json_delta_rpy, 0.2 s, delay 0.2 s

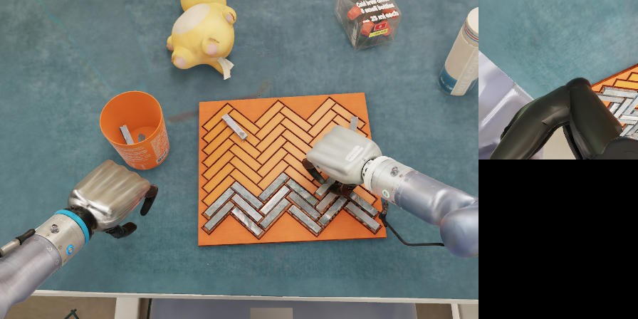R 361 -81 17, -34 27 -90, 63 78 0, 11, tips -28 99 101, -50 116 127, -52 80 88, -62 79 67, -76 79 55. L 265 219 87, -18 -29 -94, 86 -51 0, 18, tips 16 97 108, 39 119 132, 41 76 89, 54 80 72, 68 78 57. Camera -3 -3 862, 44 8 -90, 5 -100 -6

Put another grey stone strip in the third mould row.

{"right": {"position": {"x": -0.2, "y": 0.3, "z": -0.1}, "grip": 0.25, "thumb": {"thumb_x": -1.4, "thumb_y": -1.0, "thumb_z": 2.9}, "index": {"index_x": -0.6, "index_y": 4.1, "index_z": 1.2}}, "left": {"grip": 0.21}}
